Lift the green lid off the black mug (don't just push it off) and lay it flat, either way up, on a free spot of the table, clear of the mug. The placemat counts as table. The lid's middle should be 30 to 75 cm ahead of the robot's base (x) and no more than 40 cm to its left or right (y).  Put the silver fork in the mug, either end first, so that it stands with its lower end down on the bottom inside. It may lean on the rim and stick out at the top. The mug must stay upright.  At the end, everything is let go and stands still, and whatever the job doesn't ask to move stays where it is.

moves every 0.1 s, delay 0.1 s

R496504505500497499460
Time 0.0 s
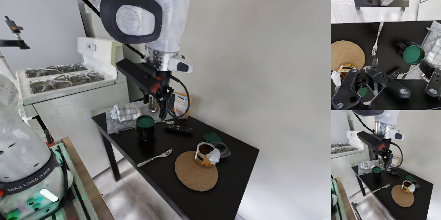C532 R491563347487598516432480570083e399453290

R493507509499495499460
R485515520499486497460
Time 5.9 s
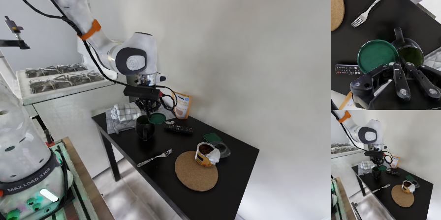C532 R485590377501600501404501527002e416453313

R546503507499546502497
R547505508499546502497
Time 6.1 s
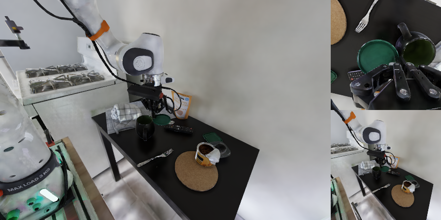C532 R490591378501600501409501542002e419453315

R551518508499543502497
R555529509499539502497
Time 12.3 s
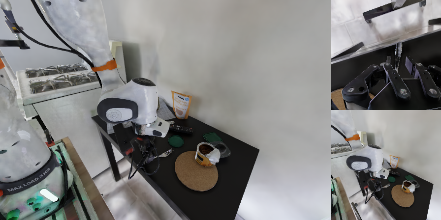C532 R482619337496600498452500588032e430457320

hold
hold
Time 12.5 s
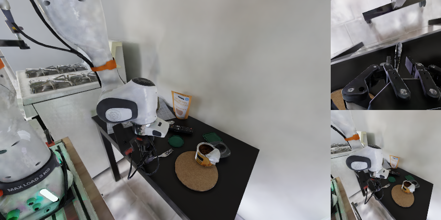C532 R482619337496600498452500588032e430457320

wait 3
R500503501
R499506501500501500500
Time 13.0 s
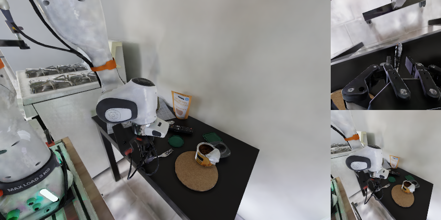C532 R482619337496600498452500588032e430457320

R499508501
R500511501
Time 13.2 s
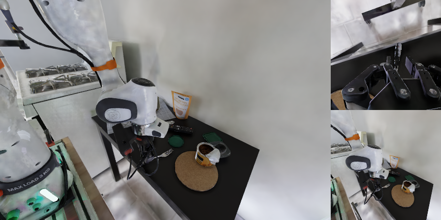C532 R481619337496600499453499588032e430457320

R500513500498501500500
R501515499
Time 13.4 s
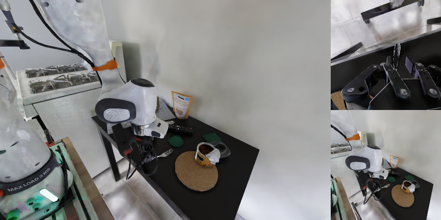C532 R481620338496600499453499588032e430457320

R501515499
R502516499
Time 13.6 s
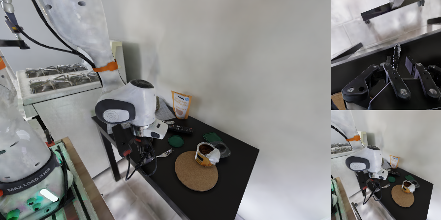C532 R481621337496600499453499589032e431457321

R504515500
R505514500
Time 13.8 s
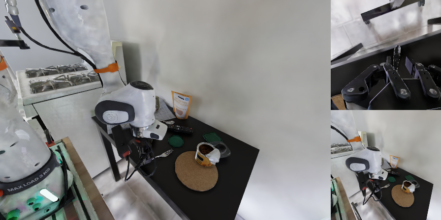C532 R480622337496600499454499589032e432458322

R505513500
R506513501
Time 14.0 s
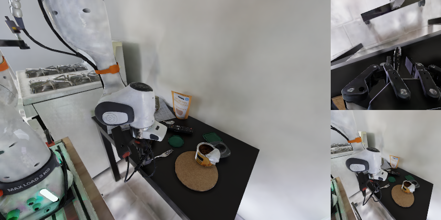C532 R480623337496600498454499589032e433459323

R506513501
R506513501
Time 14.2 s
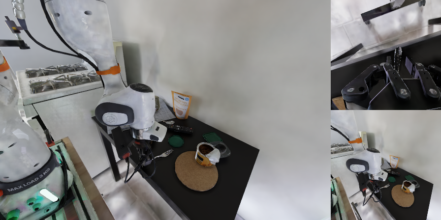C532 R480624337496600498454500589032e434459324

R506513501
R505513501
